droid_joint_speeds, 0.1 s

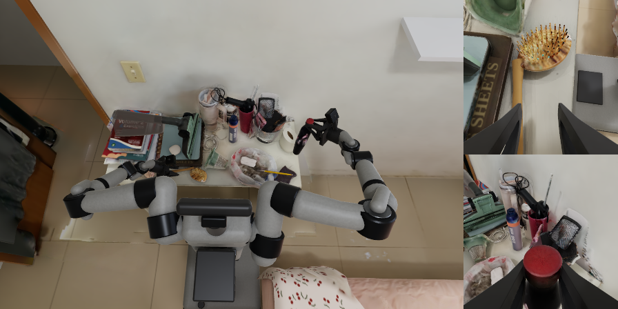R joints -39 111 -51 -111 82 -20 -51, 434 -343 369, 64 71 -31, 75 -67 1, 29. L joints -20 85 -50 -109 25 -15 -43, 334 234 71, 13 -71 -70, -99 -17 -1, 33. Camera -176 -39 1235, 47 1 -88, 4 -100 1

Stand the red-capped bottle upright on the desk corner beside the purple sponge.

[0.12, -0.03, -0.10, 0.11, -0.03, -0.13, -0.05, 1.00, 0.00, 0.00, 0.00, 0.00, 0.00, 0.00, 0.00, 0.62]
